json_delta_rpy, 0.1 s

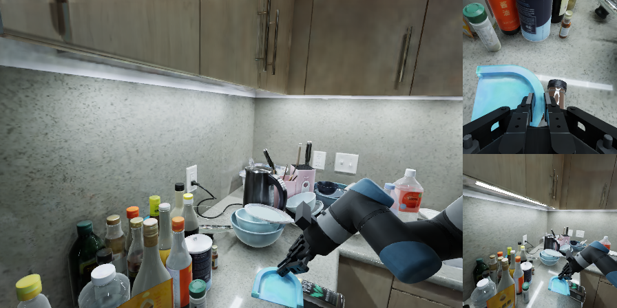R 632 54 121, 46 37 -81, 63 -78 0, 13. Camera 286 454 524, 82 -53 -21, -54 -84 3

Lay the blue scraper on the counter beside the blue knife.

{"arm": {"position": {"x": -24.8, "y": 54.0, "z": -35.7}, "rotation": {"roll": 0.3, "pitch": 0.1, "yaw": 7.2}, "grip": 0.00}}
